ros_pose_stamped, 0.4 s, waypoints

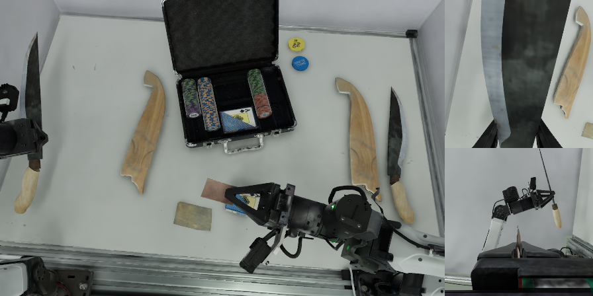R 143 -13 290, 27 96 7, 7 5 -100, 4. L 291 416 174, 38 -9 -92, 13 -98 15, 42. Camera -5 7 851, 38 0 -92, 1 -100 0
right_pose: {position: {x: 0.1432, y: -0.0128, z: 0.2900}, orientation: {x: -0.679, y: 0.074, z: -0.119, w: 0.720}}
right_gripper: {position: 0.0041}
left_pose: {position: {x: 0.2913, y: 0.4162, z: 0.1739}, orientation: {x: 0.977, y: 0.079, z: 0.189, w: 0.062}}
left_gripper: {position: 0.0422}

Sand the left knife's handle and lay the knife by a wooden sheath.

right_pose: {position: {x: 0.1433, y: -0.0128, z: 0.2900}, orientation: {x: -0.679, y: 0.074, z: -0.119, w: 0.720}}
right_gripper: {position: 0.0000}
left_pose: {position: {x: 0.3029, y: 0.2859, z: 0.2632}, orientation: {x: 0.896, y: 0.123, z: 0.267, w: 0.333}}
left_gripper: {position: 0.0272}
